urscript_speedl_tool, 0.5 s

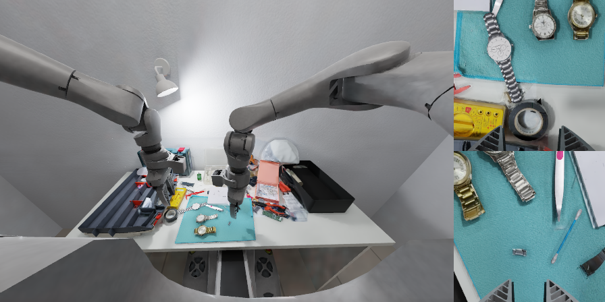R 36 507 339, 0 100 -1, 36 1 93, 26. L -244 447 368, 0 100 0, 4 0 -100, 48. Base. Camera 585, 0 50 86, 100 0 0

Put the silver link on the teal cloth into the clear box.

speedl(in_tool([0.027, -0.015, 0.030, -0.02, 0.01, 0.01]), a=5) # right
rq_move(199) # right
speedl(in_tool([-0.002, 0.001, -0.002, 0.00, 0.00, 0.00]), a=5) # left
rq_move(150) # left
set_base([0.000, 0.000, 0.000])
